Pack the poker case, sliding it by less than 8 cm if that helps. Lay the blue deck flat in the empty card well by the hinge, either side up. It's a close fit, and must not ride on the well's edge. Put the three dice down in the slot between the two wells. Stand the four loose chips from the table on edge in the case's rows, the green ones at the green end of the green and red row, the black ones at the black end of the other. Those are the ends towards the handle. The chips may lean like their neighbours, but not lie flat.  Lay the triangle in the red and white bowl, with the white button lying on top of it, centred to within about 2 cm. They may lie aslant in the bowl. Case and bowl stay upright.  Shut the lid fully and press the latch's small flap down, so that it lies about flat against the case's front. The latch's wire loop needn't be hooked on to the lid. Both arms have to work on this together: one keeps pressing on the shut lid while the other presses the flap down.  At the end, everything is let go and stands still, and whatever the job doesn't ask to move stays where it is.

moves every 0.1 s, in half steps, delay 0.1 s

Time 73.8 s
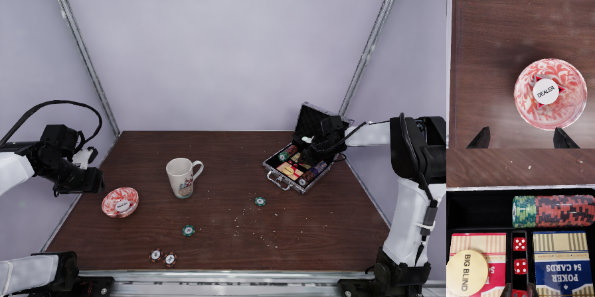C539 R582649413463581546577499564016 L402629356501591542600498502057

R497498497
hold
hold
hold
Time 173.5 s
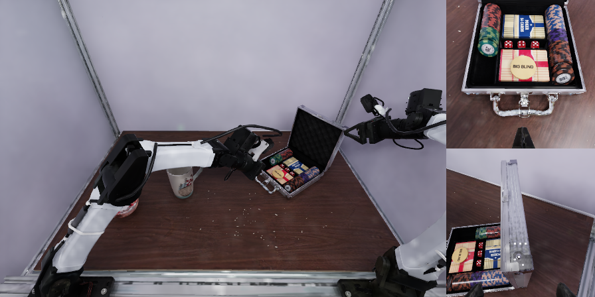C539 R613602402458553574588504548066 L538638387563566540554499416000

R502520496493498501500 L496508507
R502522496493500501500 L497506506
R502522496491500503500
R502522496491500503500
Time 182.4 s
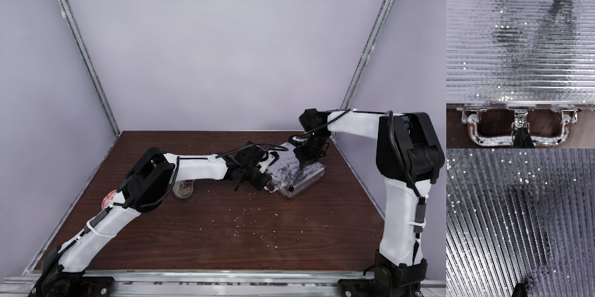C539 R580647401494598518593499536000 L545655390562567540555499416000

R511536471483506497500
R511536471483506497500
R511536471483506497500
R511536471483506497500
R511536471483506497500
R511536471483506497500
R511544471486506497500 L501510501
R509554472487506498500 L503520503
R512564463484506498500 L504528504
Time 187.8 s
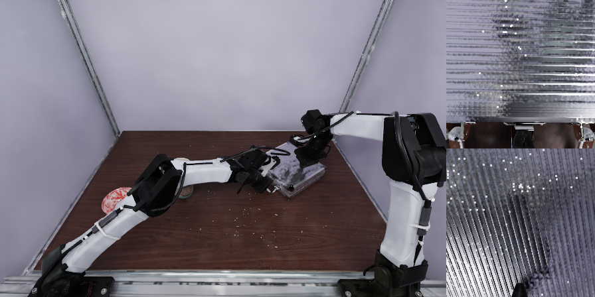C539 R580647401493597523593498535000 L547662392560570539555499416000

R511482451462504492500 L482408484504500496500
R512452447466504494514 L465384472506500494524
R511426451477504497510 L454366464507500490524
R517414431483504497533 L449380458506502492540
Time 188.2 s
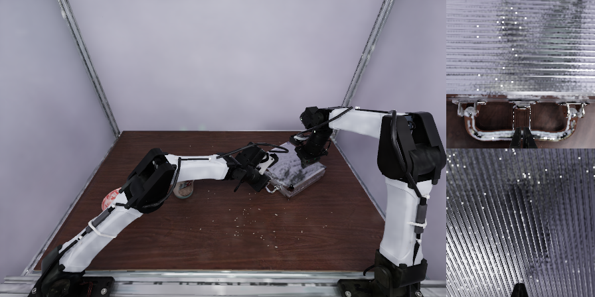C539 R580643399495599515593499536006 L543656389559571538555499416013

R523404409487504498523 L458396462507502490522
R522404416493504498527 L482428478507502490515
R519414427497504500512 L493462487504502493500
R515456444492504500507 L503480494504502496500
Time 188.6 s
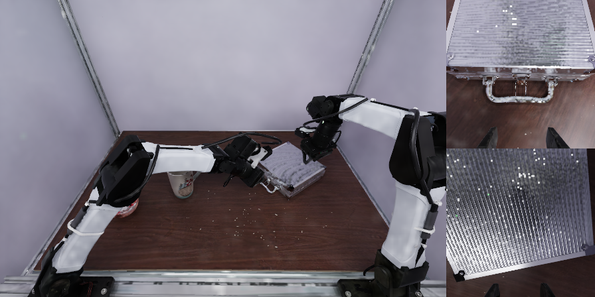C539 R582630393495599516593499536041 L536643384560570539555499416044

R514492456486504497500 L503484494504502496500
R512508463483504497500 L503482494504500496500
R511508468484504498500 L503484494504502496500
R509508469484504498500 L504480496504502496500
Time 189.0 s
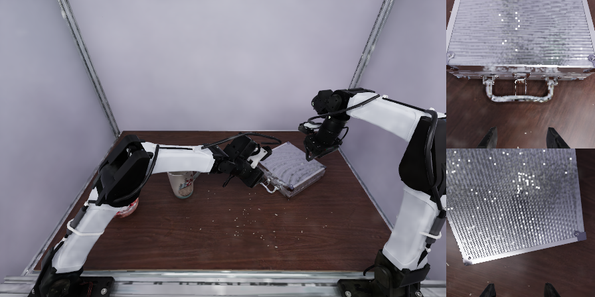C539 R582625391495598517593499536045 L535644384560570539555499416044

R511508471487504498500 L506474497504502493500
R508508473487504498500 L509472497504502493500
R506506480492504500500 L506478497504502496500
R502502487494504500500 L506490497
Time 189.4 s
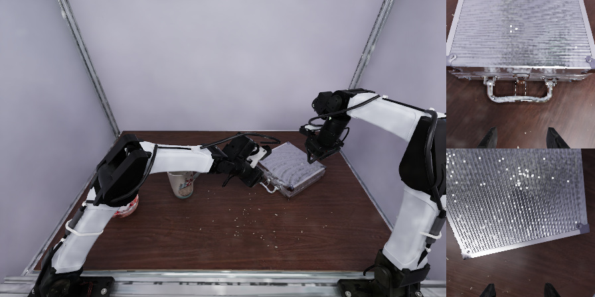C539 R583626388496599513594499535045 L536642384562568540555499416044

R500500494 L503502497
L500510497
L499510499
L500510500
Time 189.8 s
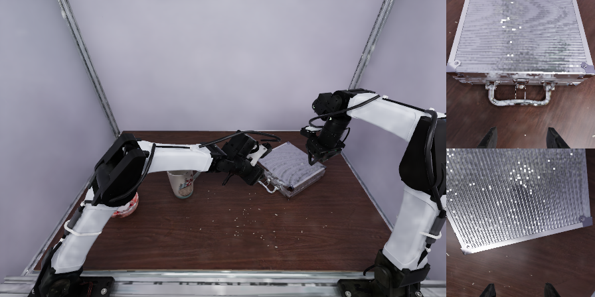C539 R584627387496599510594500533045 L536640384563567540555499416044

L500508500
L500508500
L500508500
L500508500
L500508500
L500508500
L500508500
L500506500
L500506500
L500506500
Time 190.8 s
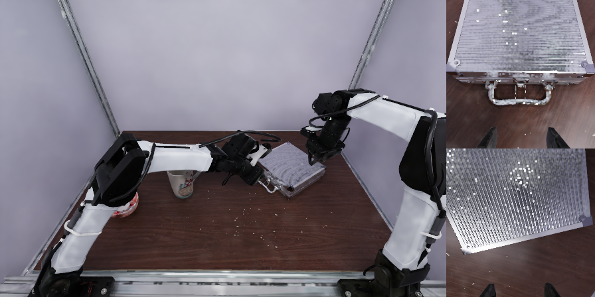C539 R584627387496599510594500533045 L536640384562567540555499416044

L500508500
L500508500
L500506500
L500506500
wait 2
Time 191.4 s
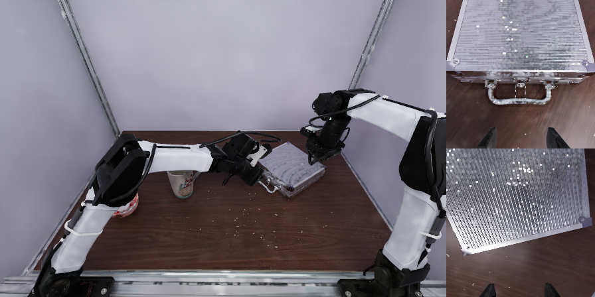C539 R584626387496599511594500533045 L536641384562568540555499416044

hold
hold
hold
hold
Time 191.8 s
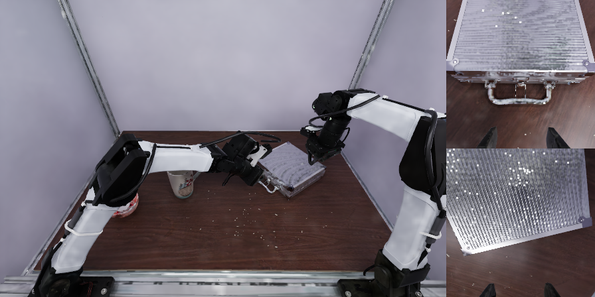C539 R584626387496599511594500533045 L536641384562568540555499416044

hold
hold
hold
hold
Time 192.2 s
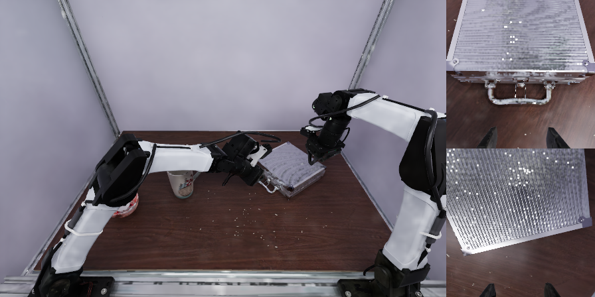C539 R584626387496599511594500533045 L536641384562568540555499416044

done
